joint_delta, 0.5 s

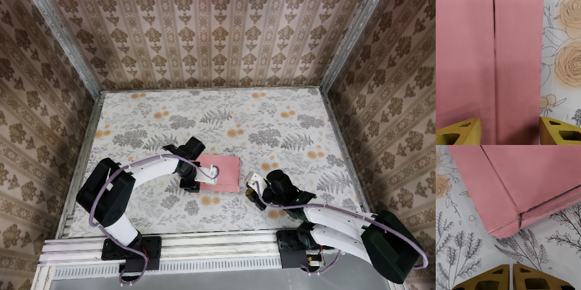R joints 38 56 9 2 -13 -13, 177 -120 40, 40 60 -69, 83 -56 -1, 0. L joints -40 96 56 -39 12 57, 223 77 41, 0 -27 -96, -99 12 -3, 35. Camera -146 25 935, 52 -3 -86, -5 -100 1

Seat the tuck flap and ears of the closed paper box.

R500500500500500500501 L497497496507489498501
